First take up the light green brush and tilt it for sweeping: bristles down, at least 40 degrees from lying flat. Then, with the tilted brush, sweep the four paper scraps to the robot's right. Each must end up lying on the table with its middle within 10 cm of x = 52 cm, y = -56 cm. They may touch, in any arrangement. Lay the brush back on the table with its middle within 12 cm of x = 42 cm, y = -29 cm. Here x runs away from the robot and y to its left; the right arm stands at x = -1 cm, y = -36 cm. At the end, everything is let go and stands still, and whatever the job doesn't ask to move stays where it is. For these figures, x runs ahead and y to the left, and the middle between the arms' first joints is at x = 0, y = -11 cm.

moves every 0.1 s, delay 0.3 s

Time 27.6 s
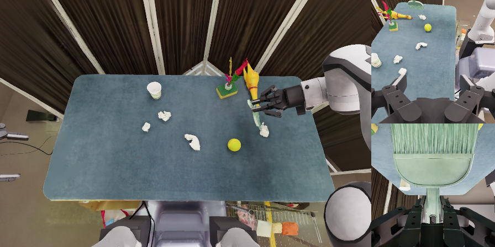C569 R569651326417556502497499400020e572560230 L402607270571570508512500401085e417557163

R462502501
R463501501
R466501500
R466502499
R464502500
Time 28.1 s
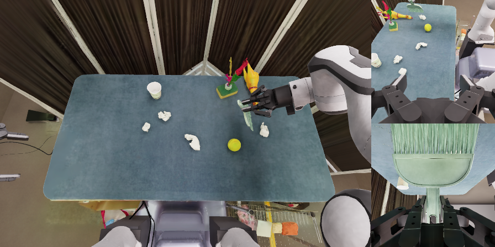C569 R556652327417556502497499400020e569559229 L402607270571570508512500401085e417557163

R464501501
R465501501
R465501500
R465501500
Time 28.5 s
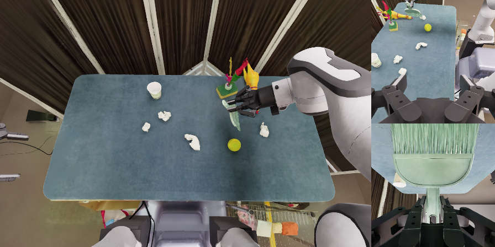C569 R541653328417556502497499400020e565557227 L402607270571570508512500401085e417557163

R465501500
R465501500
R465502500
R465502500
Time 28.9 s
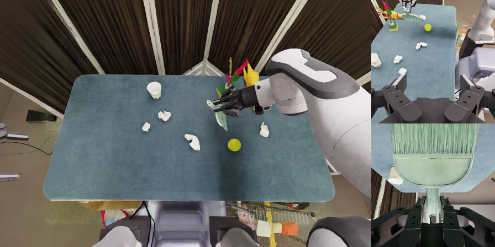C569 R527654328417556502497499400020e561556226 L402607270571570508512500401085e417557163

R465501501
R465501501
R464501501500502500490
R465502501
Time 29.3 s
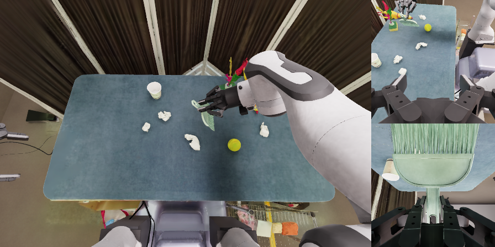C569 R512655328417556502497499400020e557556226 L402607270571570508512500401085e417557163

R465503501
R465502501
R465502502
R465502502
